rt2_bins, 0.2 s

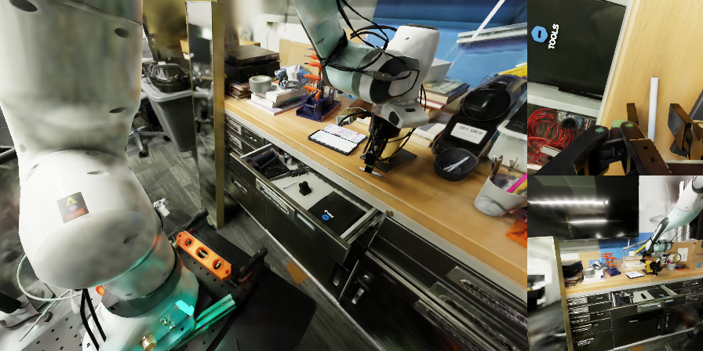R 577 -226 27, 2 0 -100, 100 1 2, 29. Camera -12 -297 429, 59 48 -65, 62 -79 -3

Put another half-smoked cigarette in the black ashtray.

0 128 128 124 127 128 128 167
